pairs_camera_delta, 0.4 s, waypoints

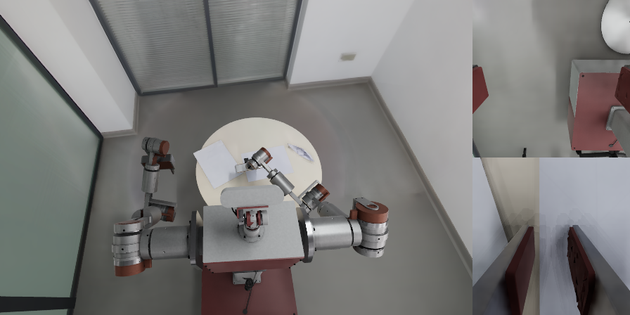R 63 65 1523, -7 10 99, 98 -19 9, 21. L -402 83 1385, 2 49 87, 100 -7 1, 84. Camera 1375, -2 -50 -87

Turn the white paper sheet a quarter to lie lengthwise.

R: position x=+0 y=-2 z=-3 rotation rx=+0.3 ry=-0.4 rz=+0.1 grip=-1 | L: position x=+0 y=+0 z=+0
